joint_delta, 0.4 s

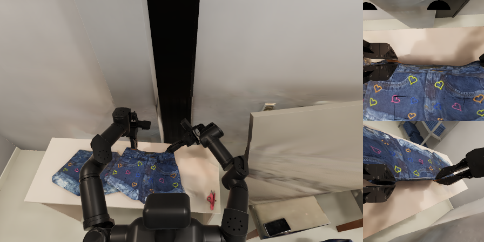R joints -64 -22 61 -54 -39 40 72, 530 10 82, -21 80 -56, 86 -13 -50, 9. L joints 79 160 52 -47 36 15 -82, 549 226 90, -22 3 -98, -97 9 22, 10. Camera -81 -46 1304, 56 -1 -83, -1 -100 1

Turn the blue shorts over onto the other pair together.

R499521508545517469503491 L514508494510489503532490
